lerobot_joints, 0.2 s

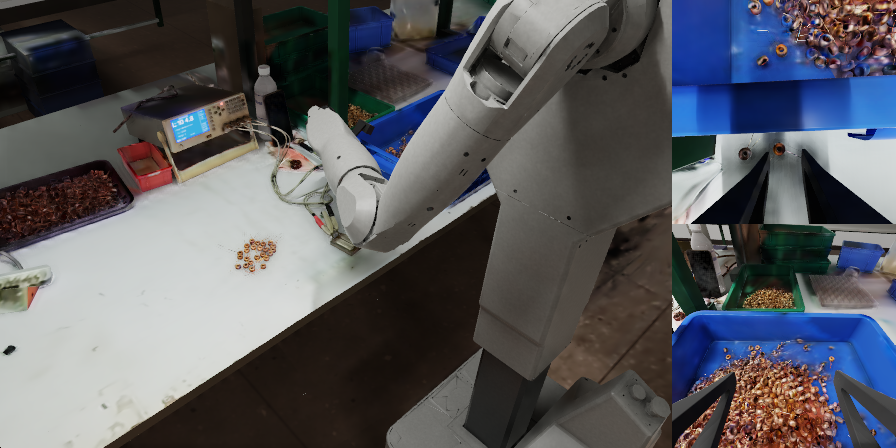R joints 31 -5 -3 125 -3 -27 0, 447 -260 175, 92 -2 -39, -1 -100 4, 89. L joints 23 14 -35 -73 -31 19 70, 578 -17 28, 1 -52 -86, -100 3 -3, 28. Camera -349 883 858, 58 -53 -62, -67 -74 0
{"right_j1.pos": 30.6, "right_j2.pos": -4.6, "right_j3.pos": -3.5, "right_j4.pos": 124.7, "right_j5.pos": -3.2, "right_j6.pos": -27.2, "right_j7.pos": -0.2, "right_grip.pos": 99, "left_j1.pos": 23.1, "left_j2.pos": 13.8, "left_j3.pos": -35.5, "left_j4.pos": -72.9, "left_j5.pos": -31.3, "left_j6.pos": 19.0, "left_j7.pos": 70.2, "left_grip.pos": 31}

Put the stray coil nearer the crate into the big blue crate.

{"right_j1.pos": 30.9, "right_j2.pos": -4.7, "right_j3.pos": -3.6, "right_j4.pos": 124.4, "right_j5.pos": -3.3, "right_j6.pos": -26.7, "right_j7.pos": -0.1, "right_grip.pos": 99, "left_j1.pos": 23.0, "left_j2.pos": 13.2, "left_j3.pos": -35.7, "left_j4.pos": -71.6, "left_j5.pos": -31.7, "left_j6.pos": 18.2, "left_j7.pos": 68.8, "left_grip.pos": 32}
